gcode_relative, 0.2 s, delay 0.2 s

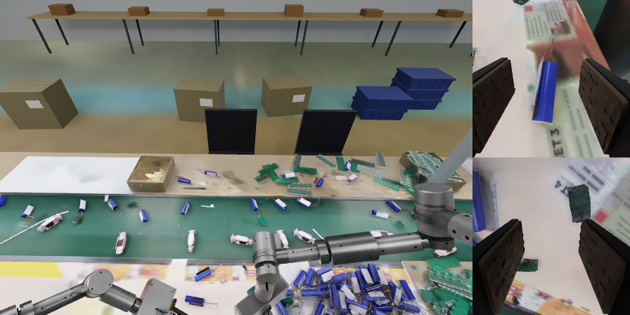R 288 -71 80, 0 0 -100, -56 83 0, 38. L 258 152 63, -17 -74 -65, -97 23 -1, 45. Base. Camera 83 0 890, 76 -1 -66, -1 -100 0

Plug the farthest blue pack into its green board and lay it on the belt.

T1 G91 G1 X-8.6 Y1.7 Z-7.3 A-0.1 B0.3 C1.5 S38.0
T2 G91 G1 X1.0 Y-1.7 Z-0.7 A0.0 B-0.1 C-0.9 S43.1
